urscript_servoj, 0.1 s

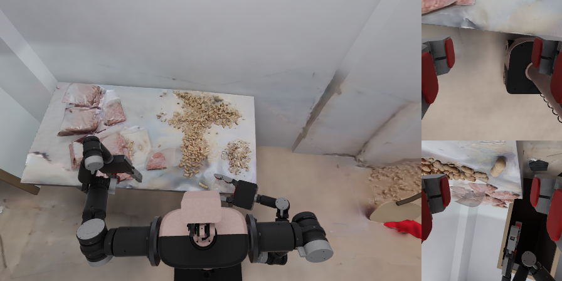R joints -115 112 -94 127 47 -81 -85, 338 -46 53, 39 87 -30, -92 36 -14, 106. L joints -149 -73 115 -114 -73 147 -71, 341 414 179, 0 -3 -100, -1 -100 3, 105. Camera -103 -20 1335, 51 -2 -86, -3 -100 0
servoj([-2.0044, 1.9625, -1.6484, 2.2206, 0.8260, -1.4058, -1.4849]) # right
rq_move(0) # right
servoj([-2.5925, -1.2684, 2.0023, -1.9936, -1.2801, 2.5575, -1.2401]) # left
rq_move(2) # left

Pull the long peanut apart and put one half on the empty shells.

servoj([-2.2053, 2.0875, -1.7120, 2.1987, 0.8179, -1.2228, -1.5543]) # right
rq_move(0) # left
